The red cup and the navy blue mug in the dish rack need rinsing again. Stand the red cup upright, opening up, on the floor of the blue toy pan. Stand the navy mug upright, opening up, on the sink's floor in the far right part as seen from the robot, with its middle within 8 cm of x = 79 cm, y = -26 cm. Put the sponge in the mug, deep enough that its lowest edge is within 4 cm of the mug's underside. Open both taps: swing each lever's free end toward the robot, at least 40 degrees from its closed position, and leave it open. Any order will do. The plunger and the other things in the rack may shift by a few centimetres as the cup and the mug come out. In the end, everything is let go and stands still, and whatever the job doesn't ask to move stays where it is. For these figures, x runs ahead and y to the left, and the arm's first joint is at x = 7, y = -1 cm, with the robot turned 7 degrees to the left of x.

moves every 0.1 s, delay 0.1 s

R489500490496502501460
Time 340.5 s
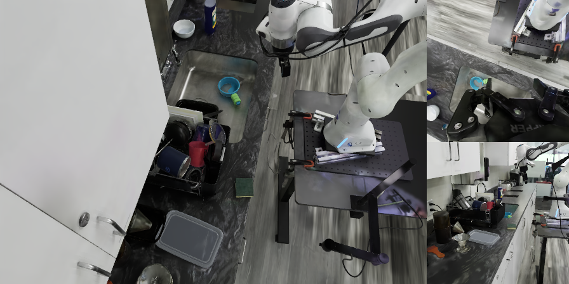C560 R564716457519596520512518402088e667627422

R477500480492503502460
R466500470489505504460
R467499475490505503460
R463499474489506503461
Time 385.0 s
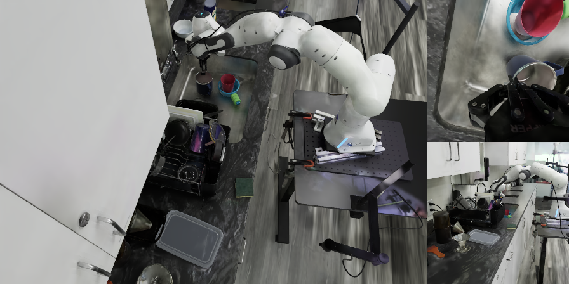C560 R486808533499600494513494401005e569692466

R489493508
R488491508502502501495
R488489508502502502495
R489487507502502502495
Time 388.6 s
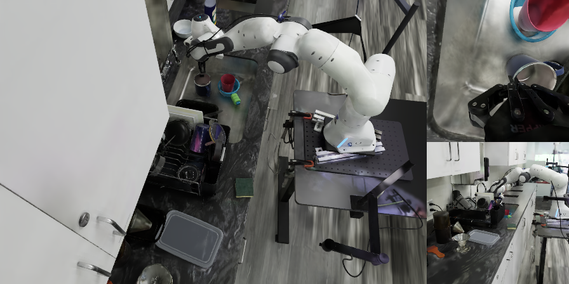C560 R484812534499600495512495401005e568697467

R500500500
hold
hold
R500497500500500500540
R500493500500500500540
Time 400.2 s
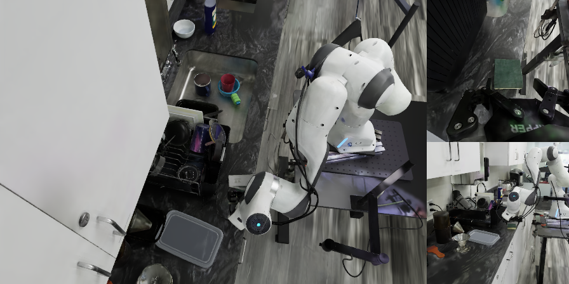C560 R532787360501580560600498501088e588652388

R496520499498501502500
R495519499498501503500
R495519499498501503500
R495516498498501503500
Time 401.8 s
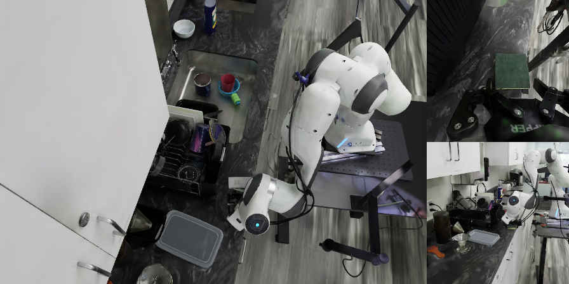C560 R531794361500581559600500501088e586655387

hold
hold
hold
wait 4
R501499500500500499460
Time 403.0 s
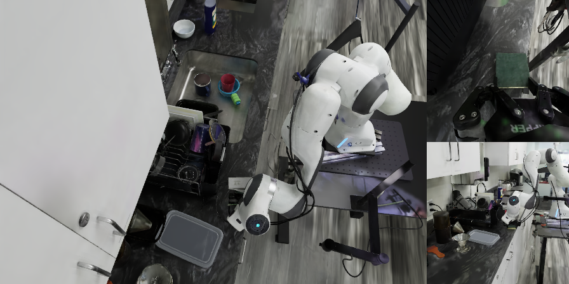C560 R531793360499581559600500501061e586655386

R501499501500500499460
R501499501500500499460
R501499501500500499460
hold
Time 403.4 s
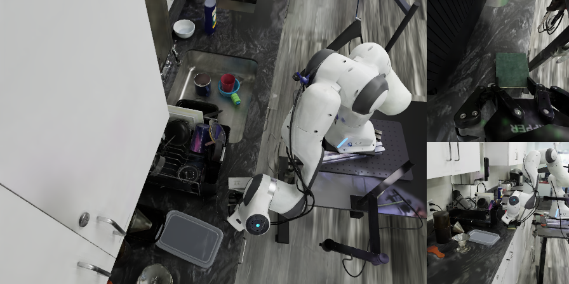C560 R531793360499581559600500501061e586655386

hold
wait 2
R503480505499507500490
R505461510499514500490
R512452522498522500490
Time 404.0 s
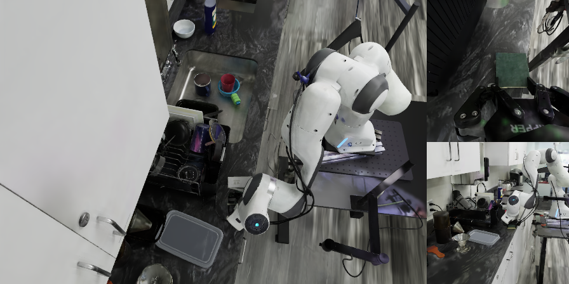C560 R531791362502581559600500497061e587652388

R517450532497526501490
R524456542496528502490
R530462548497529502490
R533465551497530502490
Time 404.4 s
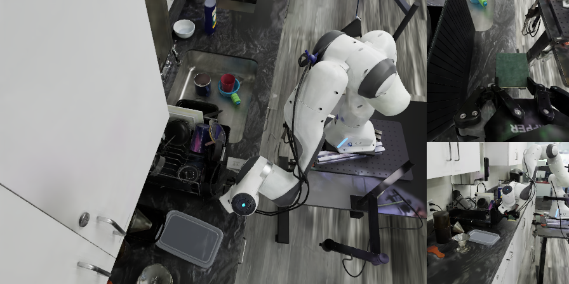C560 R534775373518583553595499469061e592643398

R533466552497530503490
R529466552497530505490
R527465552496530506490
R523465551496530507490
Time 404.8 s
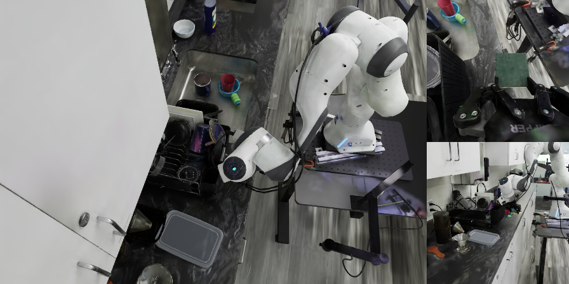C560 R539765389531585544582499443061e601634408

R520466550495529509490
R515467549495529511490
R512469548494528513490
R507471546493528515490
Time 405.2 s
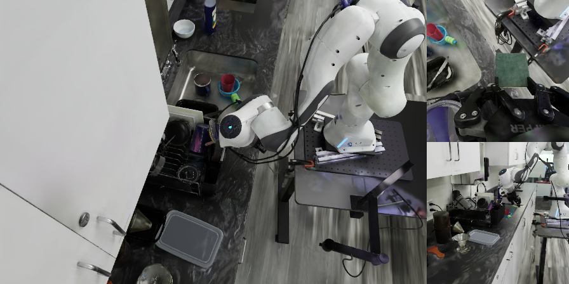C560 R542756403535588533567502426061e611628416

R504473545493527516490
R502473544493527516490
R500474543493527517490
R499476541493526516490
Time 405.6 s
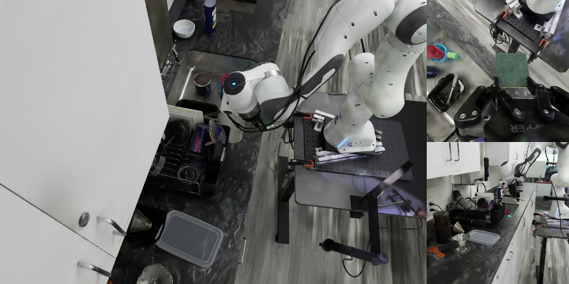C560 R542746418530593520546504411061e624623423

R498478539494526516490
R498484528495520513490
R496487528496521513490
R493489530497522513490
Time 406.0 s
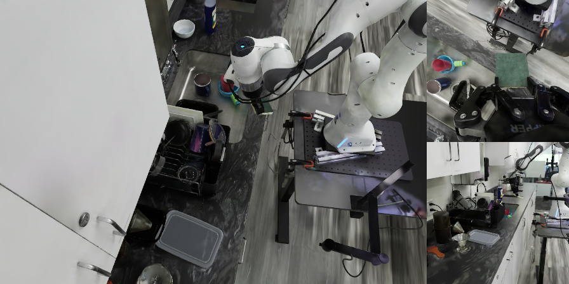C560 R541739430522597510527504404061e634622427

R493494523498519511490
R491495527499520512490
R488496530499523513490
R484499536500526514490
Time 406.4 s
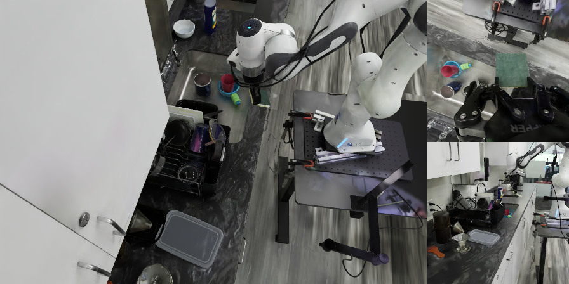C560 R538736441512599505505505400061e639622429

R482501540501528514490
R480506540503528514490
R478510539504528513490
R476515539506528512490
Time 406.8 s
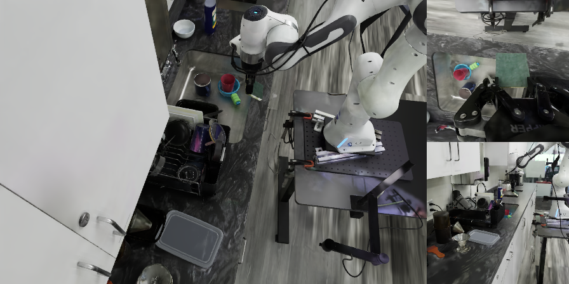C560 R533736453501600505478505403061e639622430

R475519541508528511490
R473522543509528510490
R472523543509527510490
R471523543509527510490
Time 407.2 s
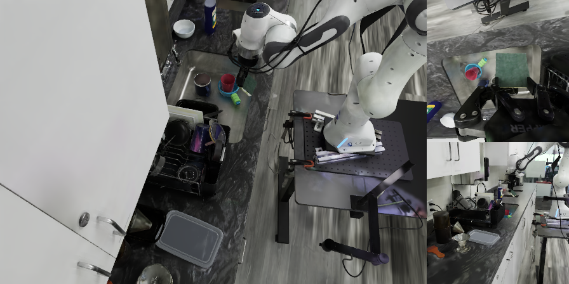C560 R528739463494599511455507411061e636622430

R470522543509527510490
R468521543509527510490
R466521544508527510490
R465521544508527510490
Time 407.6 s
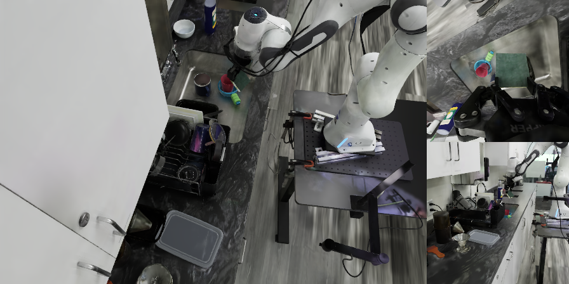C560 R521745476489597522430508429061e626623432

R465521544508527510490
R465522545509527510490
R464523545509526511490
R464526545510523511490
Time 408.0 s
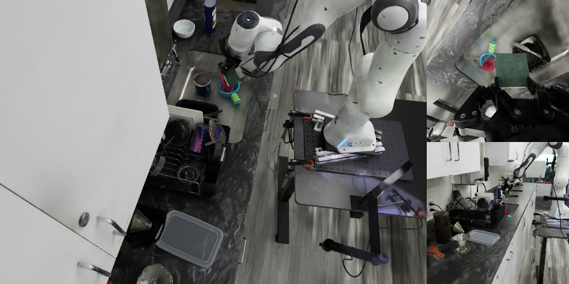C560 R515749487488594531415507447061e617625435

R463528544510520511490
R465528539510516510490
R465530536511512509490
R464532534513509508490
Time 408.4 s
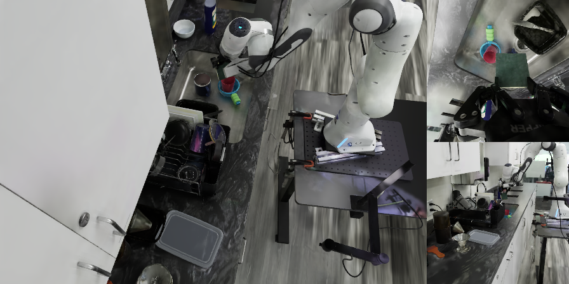C560 R508755500487589544406503465061e604631438

R462534534514508508490
R467529525511505507490
R467531525511503507490
R466533526513501507490
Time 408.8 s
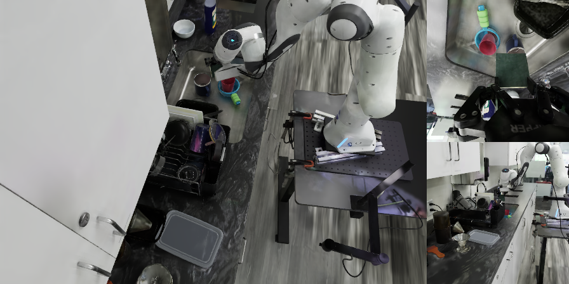C560 R502762509486582555404502472061e592638438

R465535530515500507490
R469531523512499506490
R468535522512498506490
R467537523513497506490
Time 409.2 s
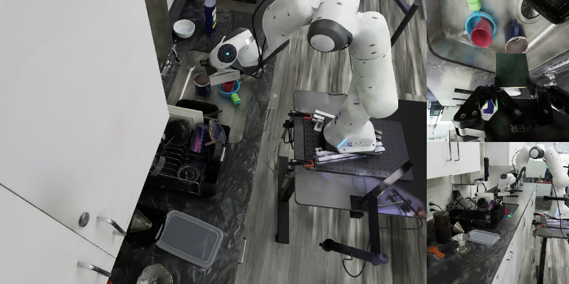C560 R497769516484575565404502474061e583645436

R467538524513497506490
R471535519511497505490
R474536514508497504490
R477534509506497503490
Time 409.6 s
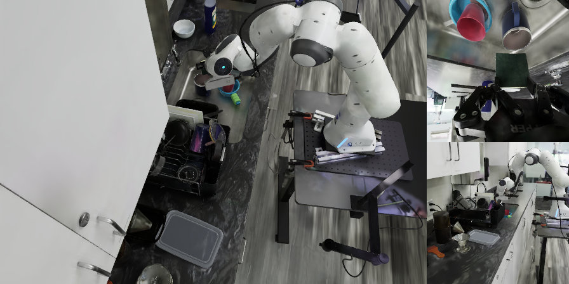C560 R491778523482565574403502474061e573656433

R480532506505497503490
R483529504504497503490
R486525503503497503490
R488522502502497502490
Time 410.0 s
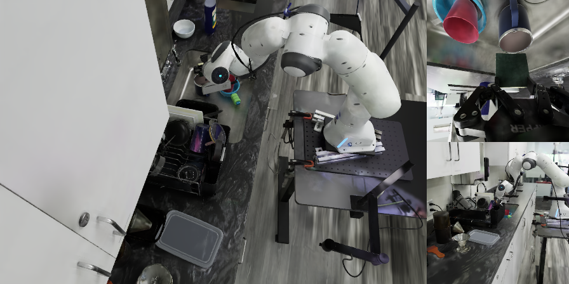C560 R488783524481562576403501474061e568663432

R489519501502496502490
R490518500502496502490
R491518500501497502490
R491519499501497501490
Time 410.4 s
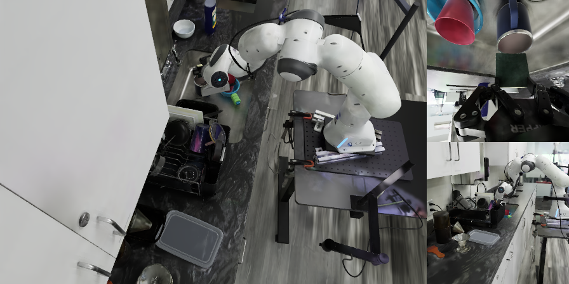C560 R487787526480560578403501474061e566667432

R492516498501497501490
R493513498
R494511498
R495509497
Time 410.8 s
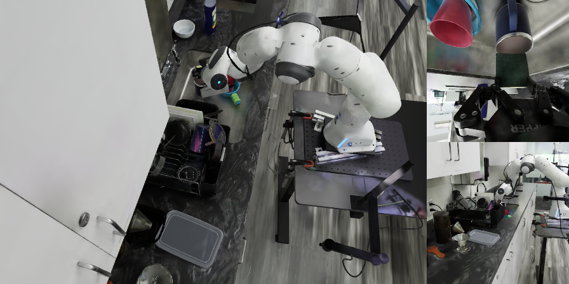C560 R486788526479559578404501474061e565670432

R495508497
R496508497
R497507497
R498504499
